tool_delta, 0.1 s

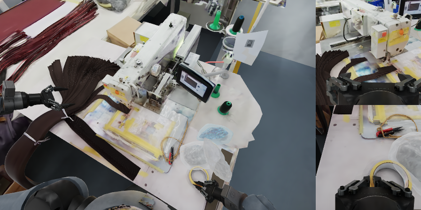R 180 857 50, -52 79 32, 53 1 85, 9. L -426 652 426, 68 56 47, 56 1 -83, 103. Camera 862, 0 87 50, 100 0 0

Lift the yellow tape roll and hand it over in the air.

R501501488500500500491 L505510504498500502459
